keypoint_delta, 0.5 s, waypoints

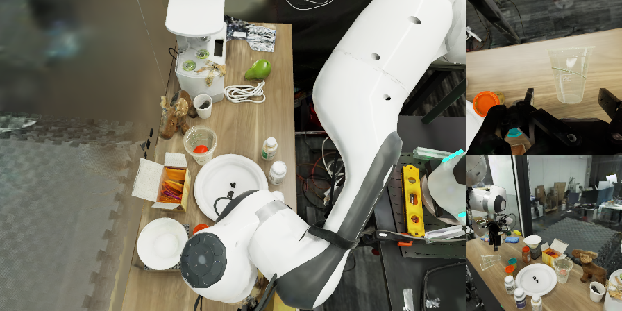R 59 725 34, 30 95 -5, -22 1 -97, 81. Camera 854, 0 89 45, 100 0 0

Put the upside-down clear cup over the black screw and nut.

R447549494566465479572462487
